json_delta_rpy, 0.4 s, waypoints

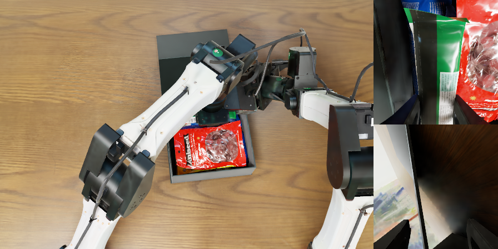R 457 -102 42, 39 78 -49, -56 -22 -80, 49. L 345 -23 105, 5 2 -100, -99 -13 -5, 28. Camera 32 27 901, 34 0 -94, 0 -100 0

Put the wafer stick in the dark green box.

{"right": {"position": {"x": 8.1, "y": 0.0, "z": 6.6}, "rotation": {"roll": 0.0, "pitch": -1.5, "yaw": -0.5}, "grip": 0.53}, "left": {"position": {"x": -0.3, "y": -0.8, "z": 3.6}, "rotation": {"roll": -0.4, "pitch": -0.4, "yaw": 0.2}, "grip": 0.30}}
